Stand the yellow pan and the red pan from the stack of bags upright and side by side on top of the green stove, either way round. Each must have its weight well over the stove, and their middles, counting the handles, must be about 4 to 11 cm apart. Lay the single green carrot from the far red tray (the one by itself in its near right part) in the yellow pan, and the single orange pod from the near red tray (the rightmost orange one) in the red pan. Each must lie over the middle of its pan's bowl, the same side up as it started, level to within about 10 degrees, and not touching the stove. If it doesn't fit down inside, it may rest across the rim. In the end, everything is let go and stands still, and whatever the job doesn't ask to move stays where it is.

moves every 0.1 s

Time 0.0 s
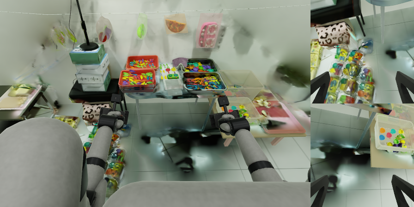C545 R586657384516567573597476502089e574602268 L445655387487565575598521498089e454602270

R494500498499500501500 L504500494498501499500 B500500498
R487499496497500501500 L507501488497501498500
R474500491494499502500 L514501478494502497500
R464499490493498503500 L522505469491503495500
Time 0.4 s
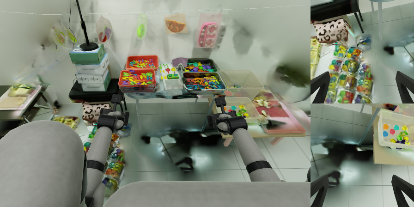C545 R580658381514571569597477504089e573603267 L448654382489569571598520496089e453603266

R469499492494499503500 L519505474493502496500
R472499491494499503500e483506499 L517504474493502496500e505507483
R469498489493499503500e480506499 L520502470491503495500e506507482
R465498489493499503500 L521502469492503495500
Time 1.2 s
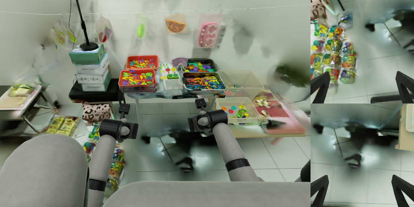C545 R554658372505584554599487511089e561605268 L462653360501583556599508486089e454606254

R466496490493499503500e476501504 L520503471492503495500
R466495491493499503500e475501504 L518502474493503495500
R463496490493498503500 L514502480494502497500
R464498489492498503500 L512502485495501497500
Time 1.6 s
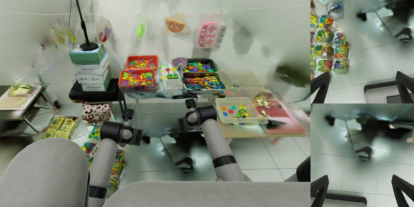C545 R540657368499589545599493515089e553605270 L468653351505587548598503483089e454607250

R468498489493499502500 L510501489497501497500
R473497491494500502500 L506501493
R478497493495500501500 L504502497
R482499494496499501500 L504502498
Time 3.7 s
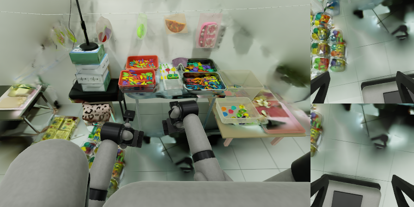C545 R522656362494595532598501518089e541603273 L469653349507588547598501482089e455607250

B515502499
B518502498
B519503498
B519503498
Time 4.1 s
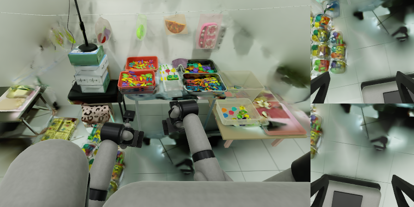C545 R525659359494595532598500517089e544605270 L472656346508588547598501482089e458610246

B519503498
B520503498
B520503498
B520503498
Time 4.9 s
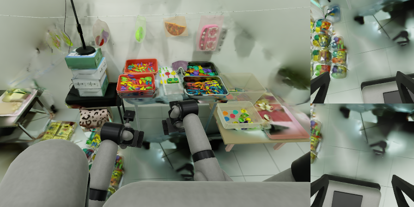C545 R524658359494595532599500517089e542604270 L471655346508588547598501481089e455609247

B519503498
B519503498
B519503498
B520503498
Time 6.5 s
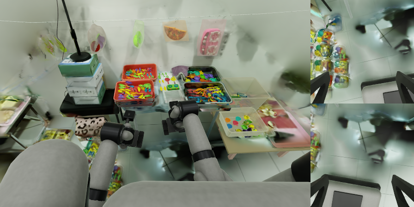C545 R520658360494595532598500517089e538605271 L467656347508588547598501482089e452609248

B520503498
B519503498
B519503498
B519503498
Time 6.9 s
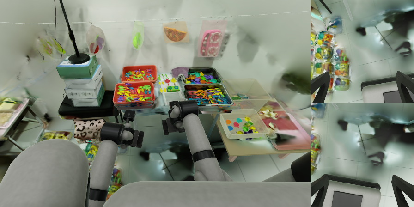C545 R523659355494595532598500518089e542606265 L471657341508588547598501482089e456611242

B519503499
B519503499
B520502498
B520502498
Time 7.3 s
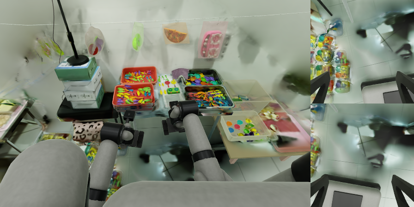C546 R523657359494595532598500518089e542604270 L470655346508588547598501482089e456608247

B520502498
B520503498
B519503498
B519503498
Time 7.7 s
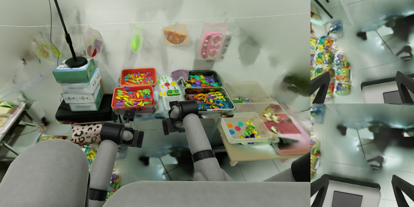C546 R523657358494595532598500519089e543604269 L471655344507588547599501483089e457608244

B519503498
B519503498
B519503498
B519503498
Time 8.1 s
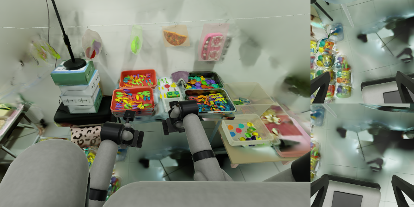C546 R522660360494595532598500518089e541607271 L470658347508588547598501482089e455611248

B520503498
B520503499
B520503499
B520503498
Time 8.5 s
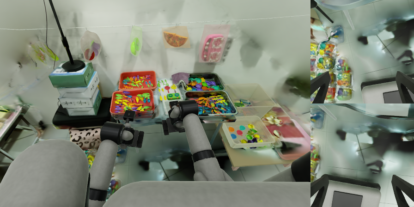C545 R524657361494595532598500518089e543604272 L472655348508588547598501482089e457608249

B519503498
B519503498
B519503498
B519503498
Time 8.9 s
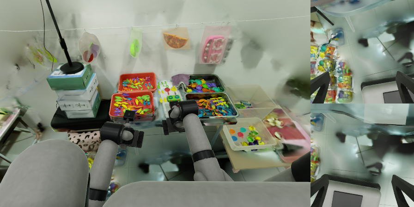C545 R526658366494595532598500518089e545604276 L473655352507588547598501482089e459609253

B519503498
B519503498
B519503498
B519503498
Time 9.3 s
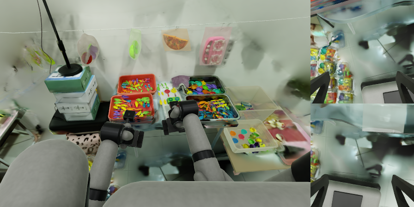C546 R523660358494595532598500518089e542606269 L470657345507588547598501482089e456611245

B520503499
B520503498
B520503498
B520503498
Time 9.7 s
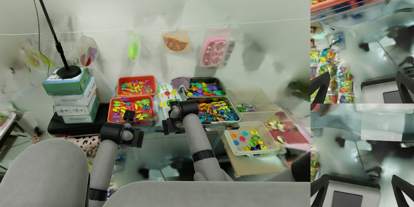C547 R526658357494595532599500516089e543605267 L473656344508588546598501481089e457610245

B519503498
B519503498
B519503498
B519503498
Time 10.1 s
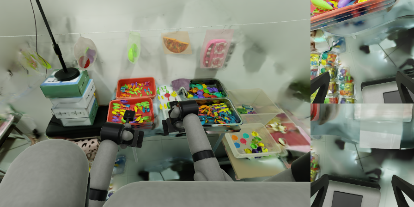C545 R524661356494595532598500518089e542608267 L471659343508588547598501482089e456612244

B519503498
B519502499
B520502499
B520503498
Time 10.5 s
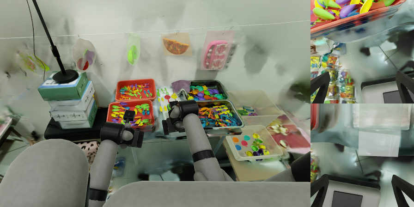C545 R523657360494595532599500517089e542603271 L471654347508588547598501482089e456608248

B520503498
B520503498
B519503498
B519503498
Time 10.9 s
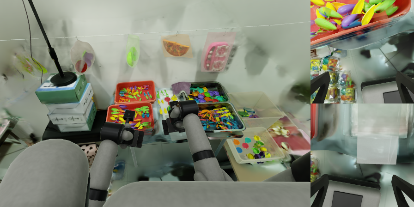C546 R525656358494595532598500518089e545602269 L473653345507588547598501482089e458607245

B519503498
B519503498
B520503499
B520503498
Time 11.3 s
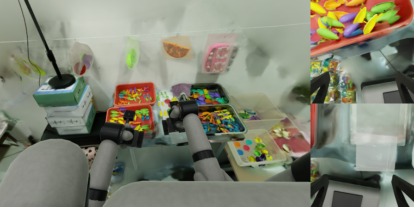C546 R522655361494595532598500518089e542602272 L470652347507588547598501483089e456606248

B520503498
B519503498
B519503498
B519503498
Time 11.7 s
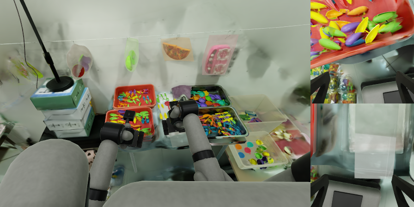C546 R527657359494595532598500518089e547604270 L475655345507588547598501483089e461608246

B519503498
B519503498
B519503499
B519503498
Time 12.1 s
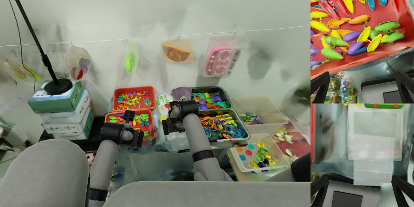C546 R521658358494595532598500518089e540605269 L468656344507588547599501483089e454610245

B520503498
B520503498
B520503498
B520503498
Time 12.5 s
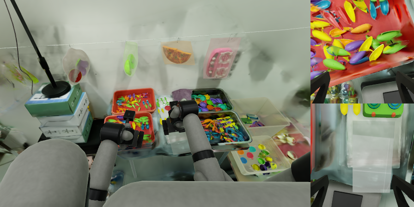C546 R523659360494595532598500518089e542605271 L471656347507588547598501482089e456610247

B519503498
B519503498
B519503499
B519503499
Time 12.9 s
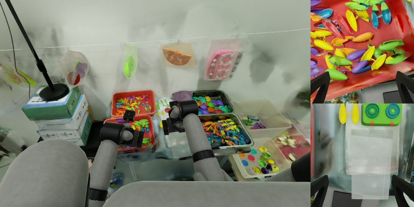C546 R522658357494595532598500518089e541604268 L469655344508588547598501482089e455609245

B519502498
B519502498
B519503498
B520503498
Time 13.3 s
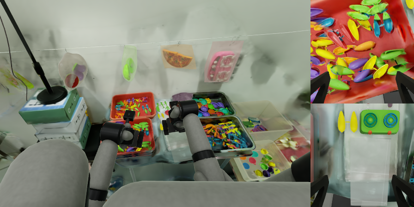C545 R520657361494595532599500517089e539603272 L468654348508588547598501481089e452608249

B520503498
B520503498
B520503498
B519503498
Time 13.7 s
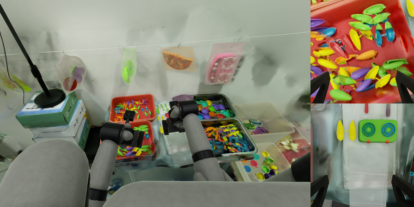C545 R524658364494595532598500519089e544605275 L472656350507588547599501483089e458610250

B519503498
B519503498
B519503498
B519503498
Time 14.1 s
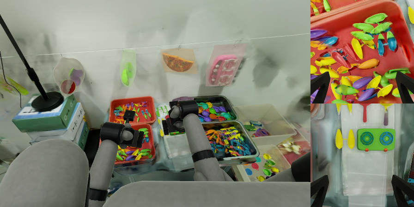C546 R525659358494595532598500518089e544606269 L473656345507588547598501482089e458610245

B519503499
B519503499
B520503498
B520503498
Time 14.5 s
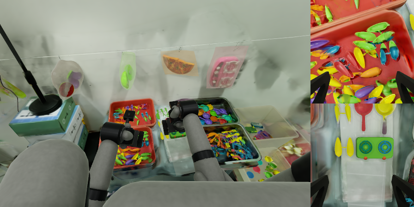C545 R522658360494595532598500518089e541604271 L469655347508588547598501482089e455609248

B520503498
B519503498
B519503498
B519503498
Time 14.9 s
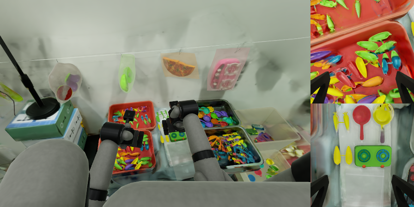C545 R524656364494595532598500518089e543603275 L471654350507588547598501482089e457607251

B519503498
B519503498
B519503498
B514502499
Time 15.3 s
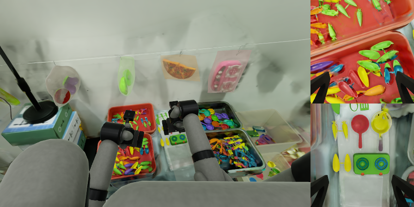C547 R528662353494595532599500517089e546608264 L475659340508588547598501481089e459613241

B510501499
B505501500
hold
hold
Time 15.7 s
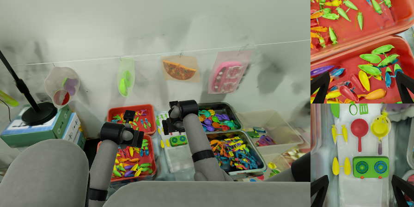C545 R526655363494595532598500518089e545601274 L473652349507588547599501483089e459606250

hold
R499506505500500500495
R498511510499500500495
R496518520499500500492
R495519526500500500492
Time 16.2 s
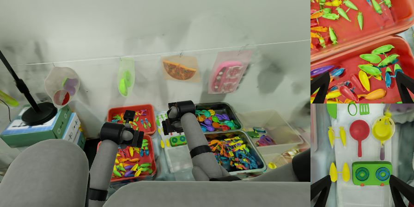C545 R525661367494596529598500519080e544599279 L473652349507588547599501483089e459606250

R494516525500500500492
R495506516501500501492
R497505512501500501492
R497510511501500501492
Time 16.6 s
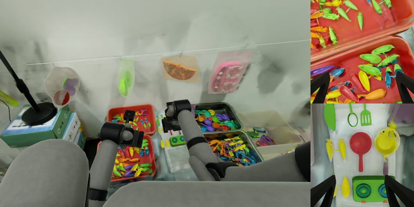C545 R523665371494596529598501519069e543595285 L473652349507588547599501483089e459606250

R498512509500500500492
R498509508500500500492e492491510
R498505509501500500492
R496504508501500501492
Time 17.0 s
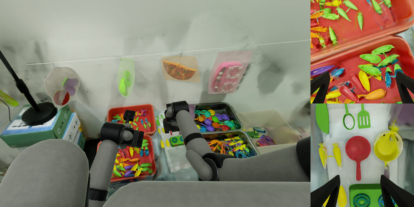C545 R524671374495596528598500518055e541591289 L473652349507588547599501483089e459606250

R496502505501500501492
R499503504501500500492
R500505503501500500492
R500506503501500500492
